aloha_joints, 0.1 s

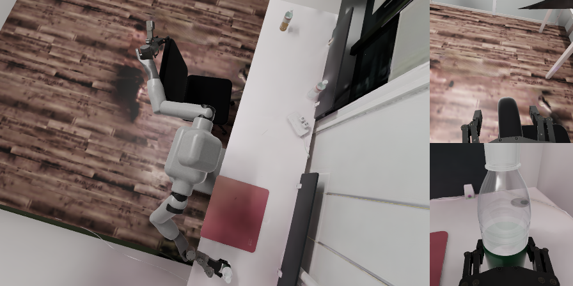R joints -26 30 27 -69 38 -18 24, 376 -604 99, 97 -19 -15, -19 -98 1, 60. L joints 71 -1 -111 -66 -59 43 -26, -461 711 304, -6 85 -52, 97 17 17, 72. Camera 138 -68 1486, -5 16 -99, 96 29 0
[1.232, -0.012, -1.945, -1.151, -1.032, 0.754, -0.460, 0.99, -0.449, 0.527, 0.465, -1.198, 0.660, -0.314, 0.416, 0.83]

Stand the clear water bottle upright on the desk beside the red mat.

[1.232, -0.012, -1.945, -1.151, -1.032, 0.754, -0.460, 1.00, -0.455, 0.526, 0.467, -1.206, 0.660, -0.307, 0.412, 0.27]
